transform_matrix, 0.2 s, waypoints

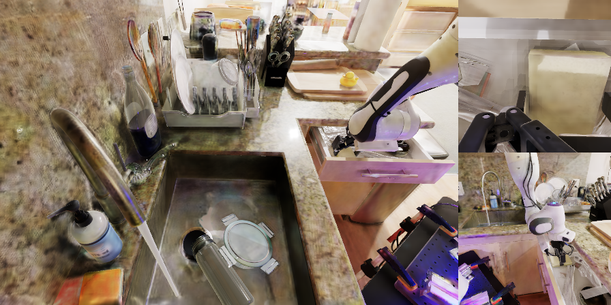R 504 -174 45, 14 -10 -99, 59 81 0, 80. Camera 247 611 669, 59 -43 -68, -58 -82 2
matrix: -0.796 0.590 0.139 0.504 0.581 0.807 -0.102 -0.174 -0.172 -0.001 -0.985 0.045; gripper: 0.080

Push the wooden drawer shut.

matrix: -0.793 0.594 0.136 0.499 0.585 0.804 -0.103 -0.172 -0.171 -0.002 -0.985 0.063
